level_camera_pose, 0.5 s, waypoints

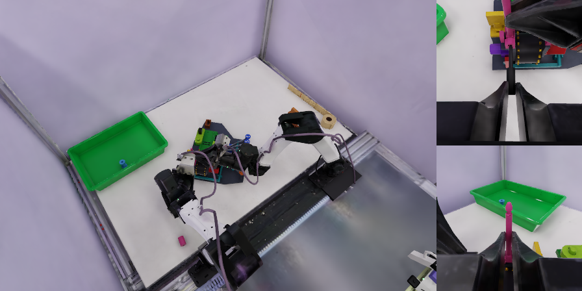R -92 895 554, -95 -23 20, 20 0 98, 7. L -116 933 480, 16 47 87, 98 3 -20, 12. Camera 1055, 0 83 55, 100 0 0
R477724389405477520520500598007 L471733370516547587598503480012

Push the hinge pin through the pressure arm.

R477723389405477520521500598000 L471734370517547587598503480000
